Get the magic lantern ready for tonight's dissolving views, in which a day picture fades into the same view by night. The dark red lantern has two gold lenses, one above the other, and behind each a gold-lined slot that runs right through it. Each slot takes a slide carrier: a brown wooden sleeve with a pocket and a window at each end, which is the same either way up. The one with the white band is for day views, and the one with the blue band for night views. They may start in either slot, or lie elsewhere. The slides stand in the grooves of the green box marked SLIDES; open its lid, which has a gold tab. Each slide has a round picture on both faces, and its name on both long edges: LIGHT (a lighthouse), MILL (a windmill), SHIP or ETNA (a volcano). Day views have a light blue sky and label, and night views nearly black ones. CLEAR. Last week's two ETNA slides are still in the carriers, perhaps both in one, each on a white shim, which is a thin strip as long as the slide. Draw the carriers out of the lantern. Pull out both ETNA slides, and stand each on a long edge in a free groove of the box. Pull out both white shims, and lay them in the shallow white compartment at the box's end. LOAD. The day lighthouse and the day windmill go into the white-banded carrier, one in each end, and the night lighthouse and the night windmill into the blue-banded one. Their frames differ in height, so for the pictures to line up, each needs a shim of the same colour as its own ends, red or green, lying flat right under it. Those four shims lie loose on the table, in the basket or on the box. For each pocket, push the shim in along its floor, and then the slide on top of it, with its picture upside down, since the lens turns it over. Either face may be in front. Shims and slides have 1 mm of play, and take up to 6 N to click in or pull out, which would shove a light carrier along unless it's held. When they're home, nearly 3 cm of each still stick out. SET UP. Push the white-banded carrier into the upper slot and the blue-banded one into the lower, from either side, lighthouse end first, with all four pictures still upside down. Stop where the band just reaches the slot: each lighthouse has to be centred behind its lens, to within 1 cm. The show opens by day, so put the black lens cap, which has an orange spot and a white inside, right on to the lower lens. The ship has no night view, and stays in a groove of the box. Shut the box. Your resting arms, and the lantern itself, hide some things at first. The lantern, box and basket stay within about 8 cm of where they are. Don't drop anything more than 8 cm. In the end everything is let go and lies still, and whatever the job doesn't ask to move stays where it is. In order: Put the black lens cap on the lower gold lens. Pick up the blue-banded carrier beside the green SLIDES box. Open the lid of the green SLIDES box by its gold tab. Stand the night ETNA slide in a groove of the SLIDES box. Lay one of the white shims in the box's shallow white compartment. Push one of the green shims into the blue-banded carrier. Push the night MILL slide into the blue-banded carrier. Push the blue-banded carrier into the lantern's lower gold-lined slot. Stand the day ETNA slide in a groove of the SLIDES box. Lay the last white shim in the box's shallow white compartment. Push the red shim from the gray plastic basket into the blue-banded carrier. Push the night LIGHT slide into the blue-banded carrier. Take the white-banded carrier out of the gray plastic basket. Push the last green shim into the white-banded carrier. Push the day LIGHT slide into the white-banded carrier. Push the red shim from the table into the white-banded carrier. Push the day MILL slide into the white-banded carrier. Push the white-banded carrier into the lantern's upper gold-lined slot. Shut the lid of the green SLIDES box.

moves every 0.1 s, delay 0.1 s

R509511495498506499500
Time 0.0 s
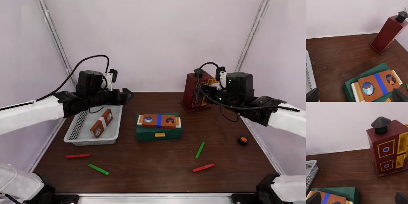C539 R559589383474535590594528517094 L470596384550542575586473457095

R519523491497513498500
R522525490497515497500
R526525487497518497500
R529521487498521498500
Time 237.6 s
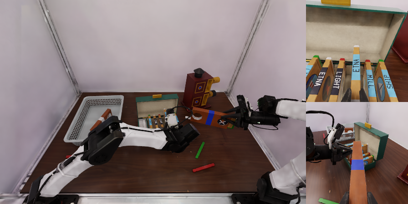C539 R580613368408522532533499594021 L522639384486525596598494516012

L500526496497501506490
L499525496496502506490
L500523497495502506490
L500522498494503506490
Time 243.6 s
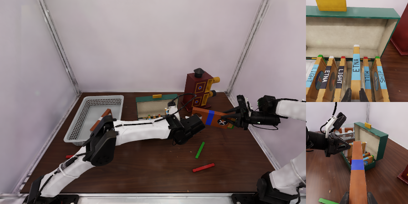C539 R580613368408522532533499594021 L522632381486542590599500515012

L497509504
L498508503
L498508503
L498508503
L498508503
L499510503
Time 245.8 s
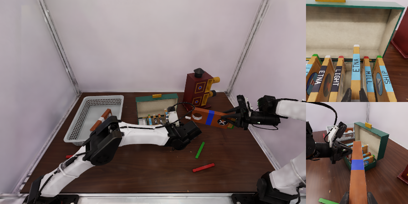C539 R580613368408522532533499594021 L523638383486530594599497516012

L498517497501500503490
L498519497501500503490
L498522496501500503490
L498522496501500503490
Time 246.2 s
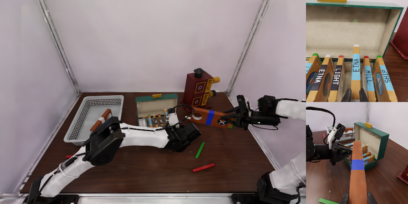C539 R580613368408522532533499594021 L523639383485528595599497516012

L497524496500501504490
L497527496499501505490
L497530495498501506490
L497532495497502507490
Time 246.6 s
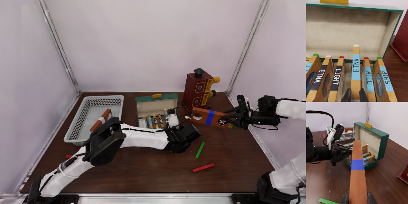C539 R580613368408522532533499594021 L523639383485525596598495517012

L497531495496502506490
L497531495496502506490
L500500500500500500490
hold
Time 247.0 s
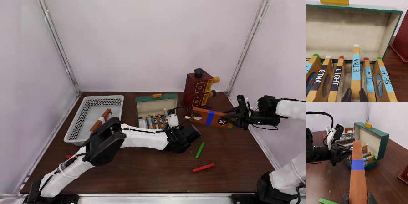C539 R580613368408522532533499594021 L523639383485524596598495517012

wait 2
L497501498498500502490
L495501497496500504490
L494497494490500505490
L493494492484500505490
L497488494485499502490
L498490496488499502490
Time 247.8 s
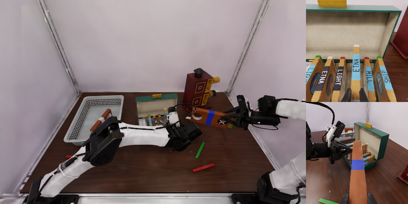C539 R580613368408522532533499594021 L523633382486533593599498516012

L495506497492499504490
L494524496493499507490
L494533496494499507490
L497529497496499505490
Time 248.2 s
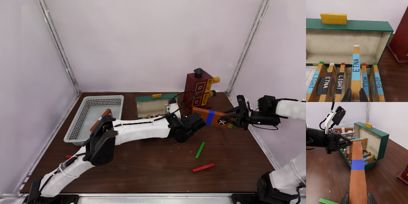C539 R580613368408522532533499594021 L522629382485537592599500516012

L499522498498499503490
L499517499
L500515500
L500510500
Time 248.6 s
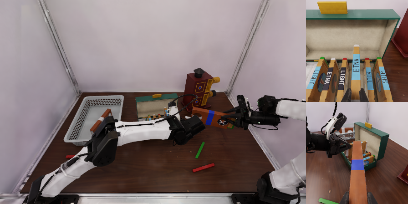C539 R580613368408522532533499594021 L522633381484539591599503517012

L500504500
L500498500
L501495500
L501495500
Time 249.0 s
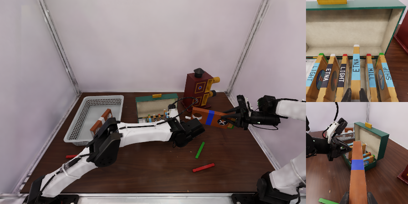C539 R580613368408522532533499594021 L522635381483539590598503517012

L501495500
L500496500
L500497500
L500497500
L500497500
L500497500
L500497500
L500497500
L500497500
L500498500
L500497500
L500497500
L500498500
L500498500
L500498500
L500498500
L500498500
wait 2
L500500500501500499490
L501502501
L500505501
L499506501
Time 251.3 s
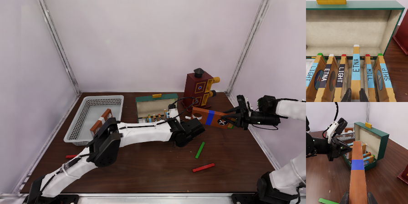C539 R580613368408522532533499594021 L522635382484539591599501517012

L497508501
L497506501
L497502501
L498498501
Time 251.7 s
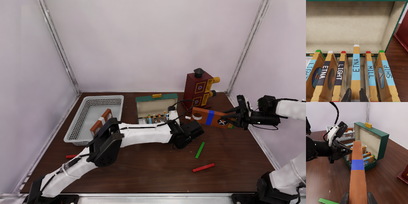C539 R580613368408522532533499594021 L522639381484539591599502517012

L498496501
L498496501
L497496501
L498496501
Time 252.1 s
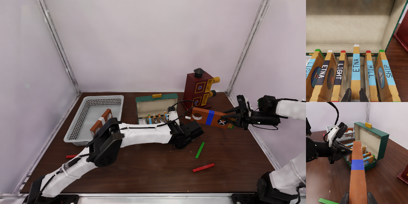C539 R580613368408522532533499594021 L522639381484539591599501517012

L498496501
L499498501
hold
hold
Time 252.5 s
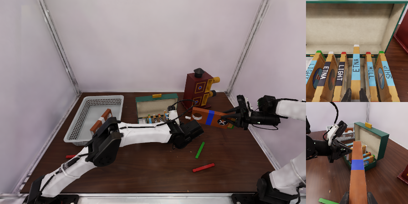C539 R580613368408522532533499594021 L522638381484539591599501517012

hold
L499501503
L499502505
L499503506
L499504507
L499505506499500501490
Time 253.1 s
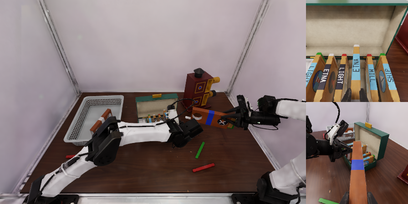C539 R580613368408522532533499594021 L521638383483538591598502517012

L500505505
L500504503
L500504503
L500505502
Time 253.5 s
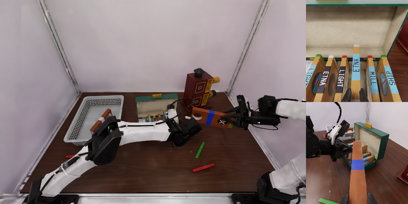C539 R580613368408522532533499594021 L521638384483538591598502517012

L500505502
L500505502
L500505502
L500504502
L500504502
L501504502
L500504502
L501504502
L501504502
L501504502
L501504501
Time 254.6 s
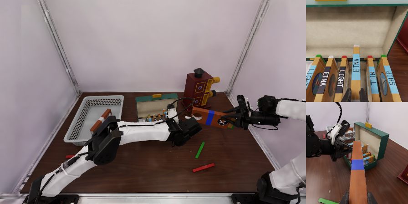C539 R580613368408522532533499594021 L521637384483539591599502517012

L501505500
L501505499
L501505499
L501505499
L501505499
L501504499
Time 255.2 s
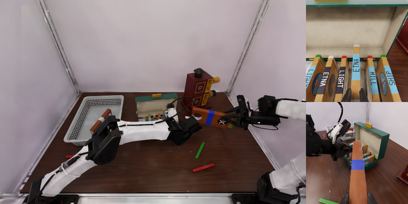C539 R580613368408522532533499594021 L521637385483539591598502517012

L500503499
L500502499
hold
hold
